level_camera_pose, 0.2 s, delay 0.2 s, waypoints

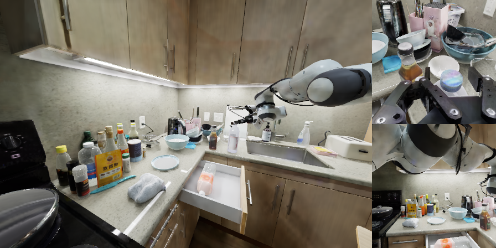R 404 186 969, -60 38 71, 77 0 64, 62. Camera 434, 1 21 98, 100 -3 0
R601547492440538571577500564062

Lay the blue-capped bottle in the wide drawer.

R601547492441538571577500564059
